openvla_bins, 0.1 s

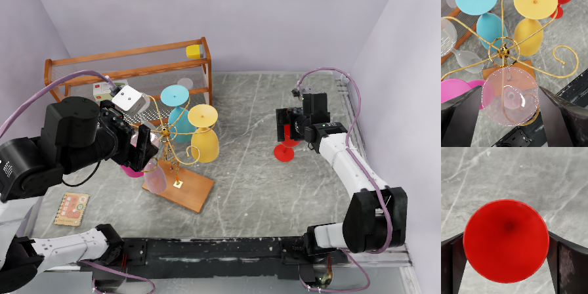R 236 -53 973, -11 -23 97, 99 -11 9, 89. L -173 -15 658, 52 -32 79, 80 51 -31, 70. Camera 949, 2 -51 -86

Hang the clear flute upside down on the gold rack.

128 128 129 128 128 128 255 126 133 125 129 130 131 161
